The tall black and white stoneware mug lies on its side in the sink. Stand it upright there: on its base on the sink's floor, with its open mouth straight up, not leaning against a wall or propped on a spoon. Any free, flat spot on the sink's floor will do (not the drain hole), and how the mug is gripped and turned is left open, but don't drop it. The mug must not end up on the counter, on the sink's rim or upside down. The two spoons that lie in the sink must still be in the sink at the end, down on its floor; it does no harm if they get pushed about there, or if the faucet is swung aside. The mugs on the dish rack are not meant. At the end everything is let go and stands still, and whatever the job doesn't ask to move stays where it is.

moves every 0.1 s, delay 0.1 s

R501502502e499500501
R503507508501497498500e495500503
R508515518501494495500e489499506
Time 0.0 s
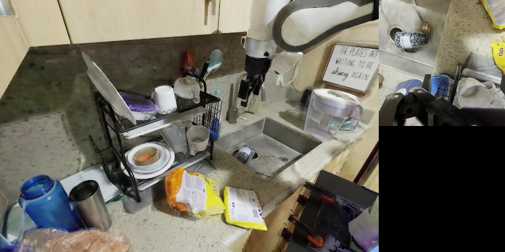C531 R554564401505598519436518425088e646480320

R513526530502490491500e481499511
R520537543502486488500e474499517
R525548551501481486500e469500524
R530557556499477484500e467501531
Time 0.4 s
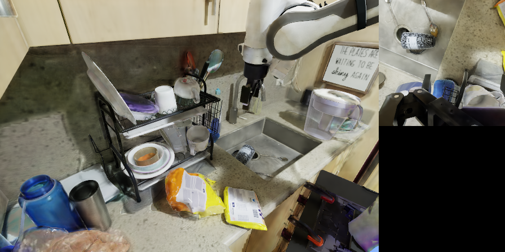C531 R558570408511597520444523420088e642480322

R535564558497474483500e467503538
R540570557494470483500e469506546
R544575554491467484500e474509552
R547579549488465485500e480512558
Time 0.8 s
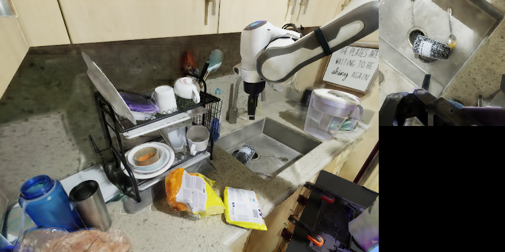C531 R569589425522595521470527409088e634481333

R548582543485463487500e487515562
R548583536483462490500e496518565
R546583528482460494500e508522567
R542584521480459499500e519524568
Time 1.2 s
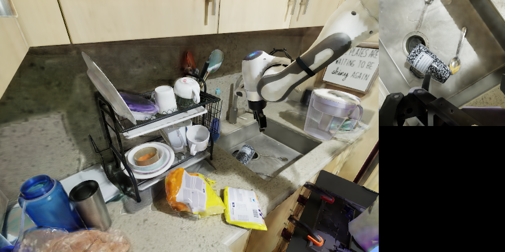C531 R586615437530594515511512401088e630486352

R536580513480460503500e528527566
R527572506482462507500e535528560
R517563501484463510500e540529552
R510553498487466513500e544528544
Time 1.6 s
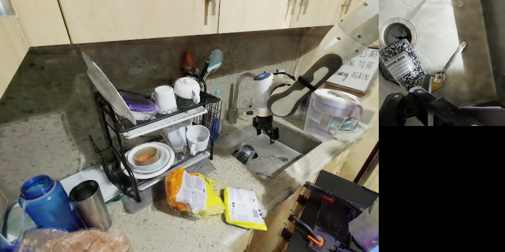C531 R599638440524597506547494412088e638493369

R504544496490468515500e545527536
R499535496492472515500e545525529
R496526497495475515500e542523522
R494519498497479514500e538520516
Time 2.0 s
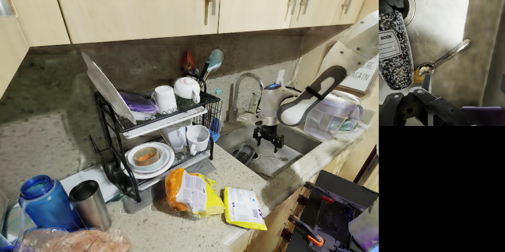C531 R601649439512599501569492428088e648500379

R493512499498484512500e531516511
R494506499499489509500e523511506
R494502499500493506500e514506503
R495499501501495504500
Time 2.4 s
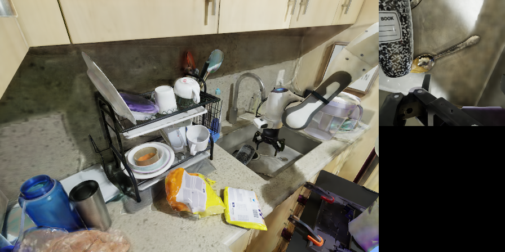C531 R600654438503600498579497438088e656505383

R496497501502496503500
R497497502502497502500
R498497502502498502500
R500498500
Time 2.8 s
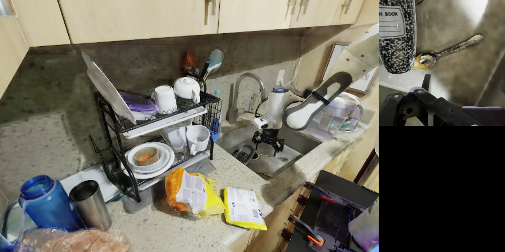C531 R599654439501600499580499441088e657505383

hold
R501500498
hold
hold
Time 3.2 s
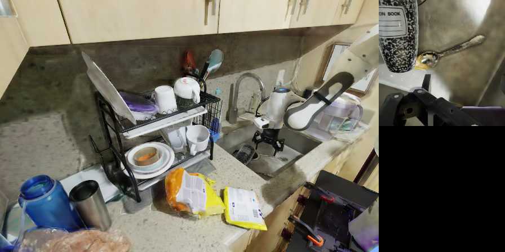C531 R599654439500600500581500441088e657505383

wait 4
R489501510
R477504519499500500500
R466508528498500501500
R460513532496501502500
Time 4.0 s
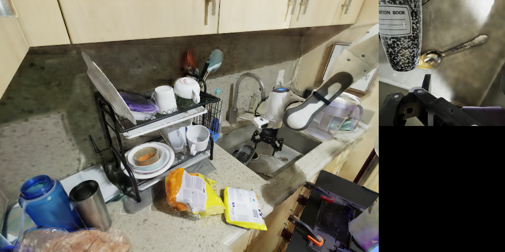C531 R597653440499600501581502442088e657506384

R462516530494501501500
R463524529492502502500
R464531527490501503500
R468533524490501503500
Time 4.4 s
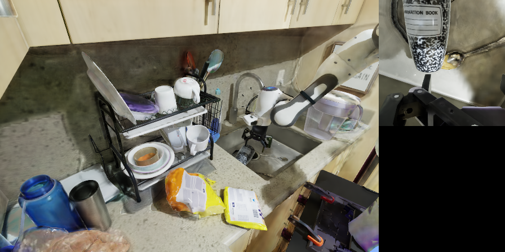C531 R586655448496600499582503442088e655514391

R473542520489501504500
R477549516489501504500
R482550513489501504500
R486552508490500503500
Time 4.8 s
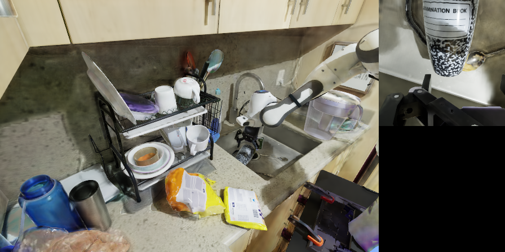C531 R579664454491599493581503442088e654526398

R489549505491500502500
R492545502492500501500
R494539501492500501500
R496532500493500500500
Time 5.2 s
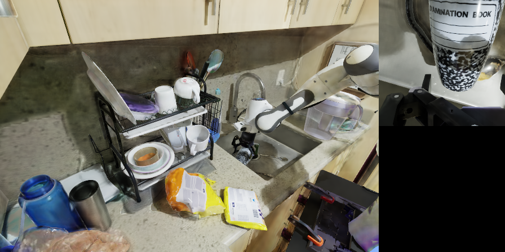C531 R576675456487598487581504442088e654538403

R497527500494500499500
R498524499494500498500
R499522497495500498500
R500521497495499498500
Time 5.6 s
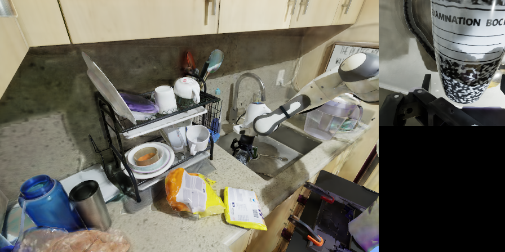C531 R575681456484598485581504441088e654544405

R500520496495499498500
R501520496495499498500
R501519496495500498500
R501517495495500498500
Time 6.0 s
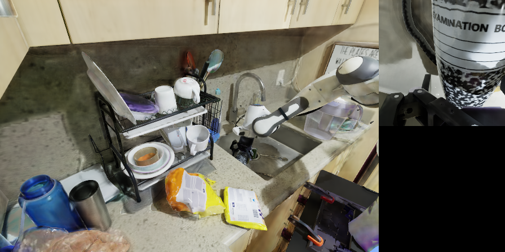C531 R574684457484597484581504442088e653547405

R501514495496500497500
R501512495496499497500
R501510495496499497500
R501510496496499497500
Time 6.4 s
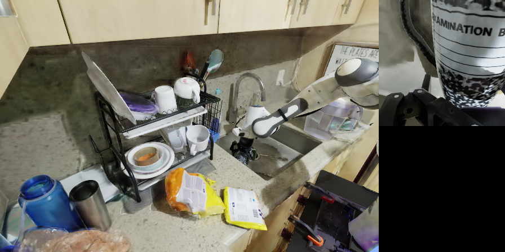C531 R574685457483597483581504442088e653548406

R502510495496500497500
R501509496497500498500
R500506498
R500503499
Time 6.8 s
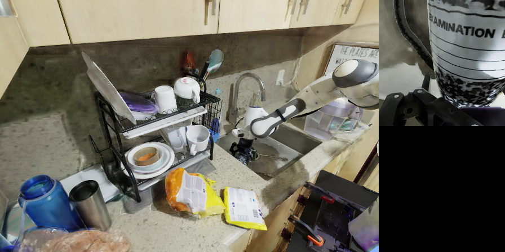C531 R574687455485597481581501442088e651549406

hold
hold
hold
hold
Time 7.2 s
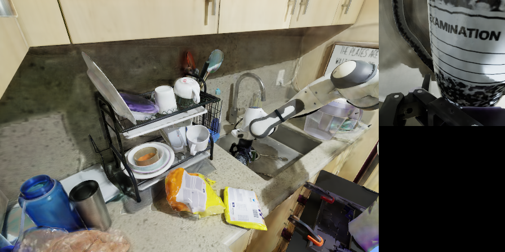C531 R574688456486597480581500442088e650550406

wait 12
R500499498500500500460
R500499499500500500460
R500499499500500500460
R501500500500500500460
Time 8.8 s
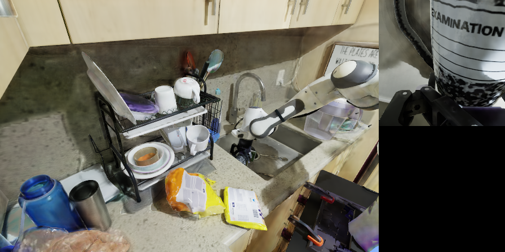C531 R574688455485597480581500442075e651550406

R501500500500500500460
R501500500500500500460
R501500500500500500460
hold
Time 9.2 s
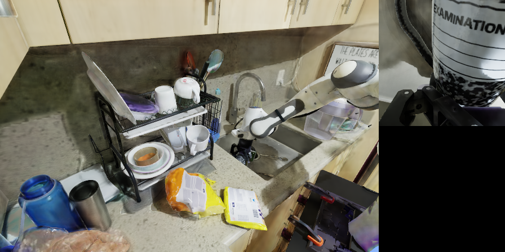C531 R574688455485597480581500442074e651549406

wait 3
R503497502502500498490
R505494504504500496490
R511490508508501492490
R517485513512502489490
R524482521517503485490
R529479526520504482490
R534479531522504481490
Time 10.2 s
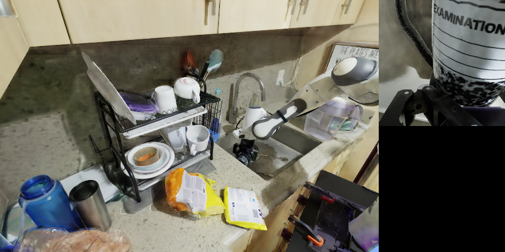C531 R580687457494599487580497441074e649545405

R536480533523504481490
R538482535522504482490
R538483536522504483490
R526485529517503487490
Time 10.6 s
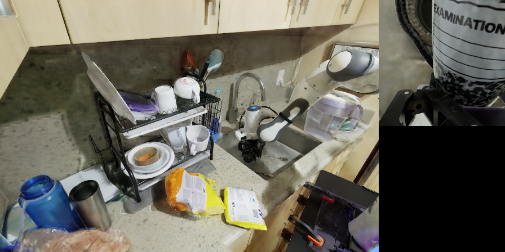C531 R593685465513599505578493437074e642537403

R525485529517503488490
R525485531518503488490
R520486527516502490490
R522486530517502490490
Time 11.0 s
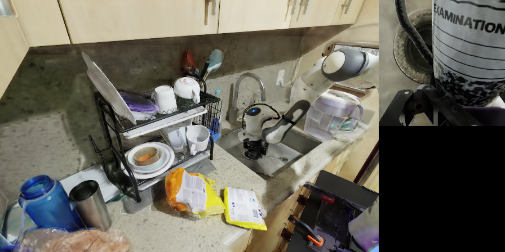C531 R604684471526595517574491434074e636534402

R524486533517502489490
R518486530515501491490
R521486533516501489490
R524486537518501487490
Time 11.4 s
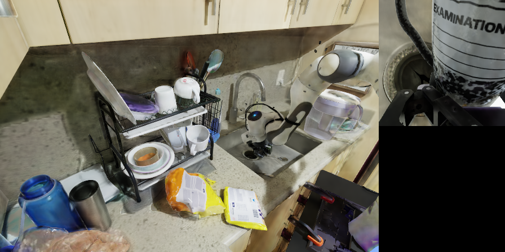C531 R613683476535590526572492431074e633533402

R518486534516501489490
R520487537517501488490
R522489539518501487490
R517491536517501489490
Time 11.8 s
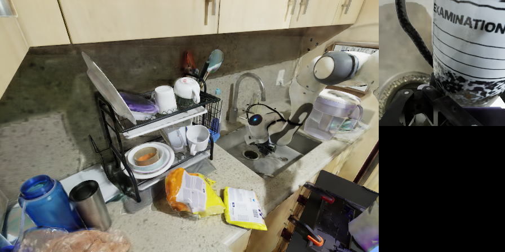C531 R623681481545582535570491429074e630534401

R519494538518501488490
R521495540519501486490
R515495537517500488490
R516497539519500487490
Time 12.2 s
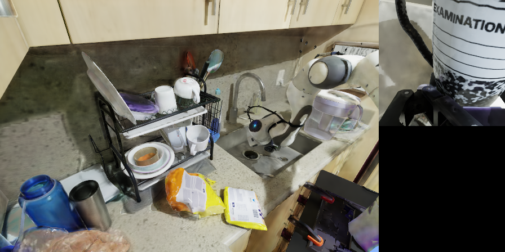C531 R633680487556571542567491426074e627537402

R515497540520500487490
R510497537518500489490
R508498536517499489490
R505498534517499489490
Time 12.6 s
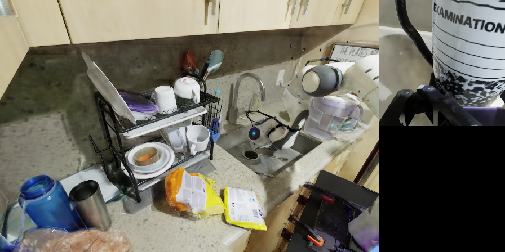C531 R641681492565559548564492423074e623543403

R504496533517499489490
R501496531515498491490
R498496529514498492490
R496495528514497493490
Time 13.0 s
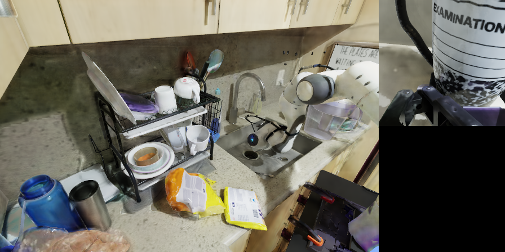C531 R646682496571548551562493421074e621549403

R495495527514497493490
R494495526513497493490
R491495523512497494490
R491494523512497494490
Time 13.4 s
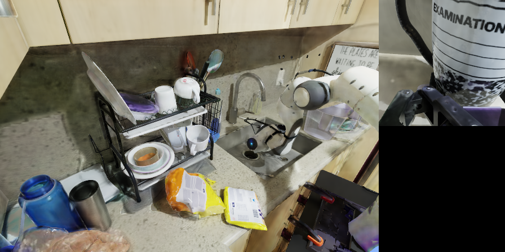C531 R650682498574541553560495420074e619554403

R491494523512497493490
R490493522511497494490
R488494520510496496490
R486494519509496498490
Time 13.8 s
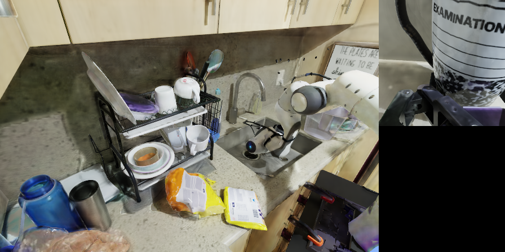C531 R651682499576535554559495420074e618558403

R486492518508496498490
R486491518507496498490
R486491517507496498490
R487494514506496499490
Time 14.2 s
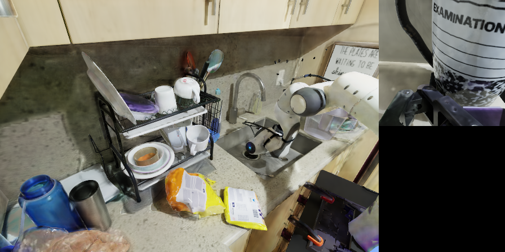C531 R650681502576532557560497420074e618560403

R491497509504498499490
R496500504
hold
R502501500
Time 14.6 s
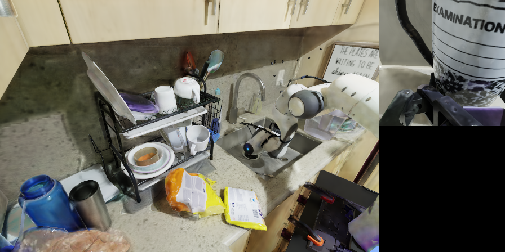C531 R647681504575529559562500422074e616561403

R503500499
R502499499
hold
hold
